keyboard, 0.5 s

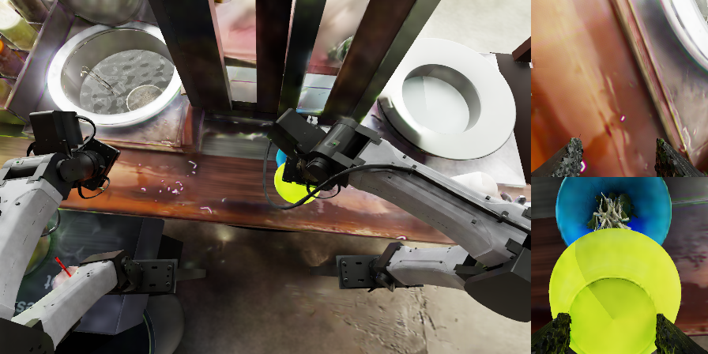R 101 584 213, -1 97 25, 98 6 -21, 54. L -372 614 253, -18 88 45, 49 -32 81, 47. Camera 730, 2 94 33, 100 -2 0

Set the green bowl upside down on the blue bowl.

R> d1 f1 x40 L> a60 f37 s1 k8 q8 j5
